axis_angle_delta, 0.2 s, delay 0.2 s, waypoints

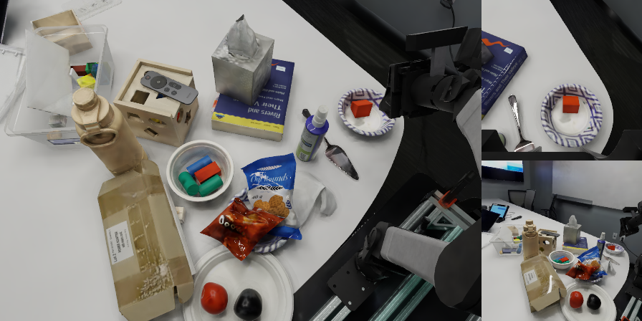R 197 -236 169, 64 -34 -69, -46 -89 0, 47. Camera 102 268 701, 34 -29 -89, -64 -77 0

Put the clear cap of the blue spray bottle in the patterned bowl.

position: 1.9 6.2 3.9; rotation: 0.54 0.78 -0.31 5.9; gripper: 4.6
